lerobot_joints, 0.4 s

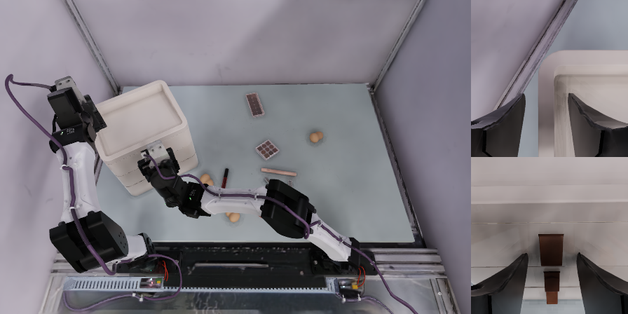R joints 75 134 106 22 45 5, 280 281 187, 87 50 -6, 50 -87 -2, 51. L joints 23 77 75 -30 -7 -4, 355 475 271, 74 43 -51, 50 -86 0, 44. Camera -175 7 949, 51 3 -86, 1 -100 -2
{"right_j1.pos": 75.2, "right_j2.pos": 134.2, "right_j3.pos": 105.5, "right_j4.pos": 22.3, "right_j5.pos": 45.1, "right_j6.pos": 5.4, "right_grip.pos": 60, "left_j1.pos": 22.5, "left_j2.pos": 76.5, "left_j3.pos": 74.9, "left_j4.pos": -29.8, "left_j5.pos": -7.2, "left_j6.pos": -3.6, "left_grip.pos": 52}

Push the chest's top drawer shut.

{"right_j1.pos": 76.5, "right_j2.pos": 131.2, "right_j3.pos": 101.0, "right_j4.pos": 23.6, "right_j5.pos": 45.8, "right_j6.pos": 4.9, "right_grip.pos": 60, "left_j1.pos": 22.5, "left_j2.pos": 76.5, "left_j3.pos": 74.9, "left_j4.pos": -29.8, "left_j5.pos": -7.2, "left_j6.pos": -3.6, "left_grip.pos": 52}
